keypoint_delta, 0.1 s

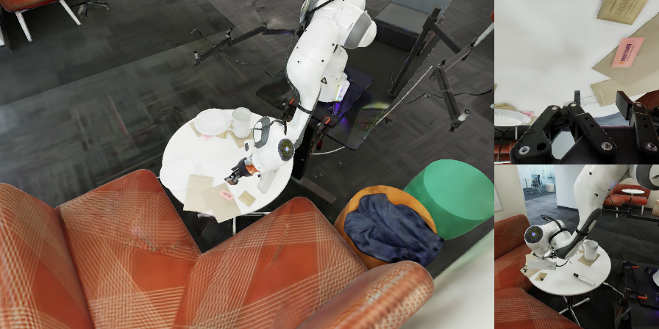R -73 947 591, -55 80 23, -46 -7 -88, 50. Camera 1027, -1 83 56, 100 1 0

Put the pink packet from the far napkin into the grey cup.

R500524464506498506503501517
